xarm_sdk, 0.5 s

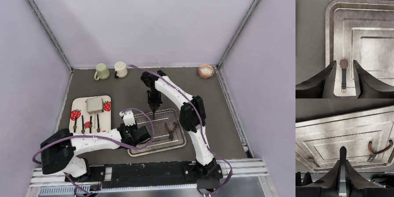R 331 -58 103, -1 0 -100, -3 -100 0, 9. L 204 70 78, 71 10 -70, 21 -98 7, 31. Camera -105 -2 918, 53 -2 -85, -2 -100 1
right.set_servo_cartesian([331.3, -58.0, 102.9, 179.7, 0.7, -1.5])
right.set_gripper_position(90)
left.set_servo_cartesian([204.3, 70.2, 78.2, 173.9, -45.6, 16.3])
left.set_gripper_position(310)

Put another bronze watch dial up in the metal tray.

right.set_servo_cartesian([266.1, -21.0, 90.0, 180.2, 0.2, 4.0])
right.set_gripper_position(0)
left.set_servo_cartesian([237.1, 235.6, 96.8, 179.6, -44.5, 8.0])
left.set_gripper_position(318)
